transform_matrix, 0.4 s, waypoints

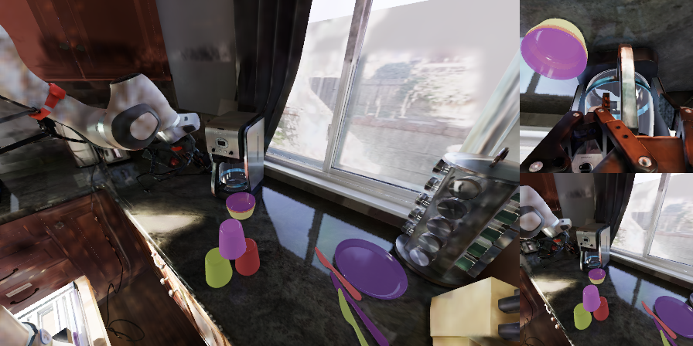R 529 135 205, 49 6 -87, -13 99 -1, 56. Camera 218 -415 504, 67 57 -48, 65 -76 0
matrix: -0.863 -0.130 0.489 0.529 -0.116 0.992 0.059 0.135 -0.492 -0.006 -0.870 0.205; gripper: 0.056

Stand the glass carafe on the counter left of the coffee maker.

matrix: -0.925 -0.096 0.367 0.586 -0.089 0.995 0.035 0.146 -0.369 0.000 -0.930 0.177; gripper: 0.053
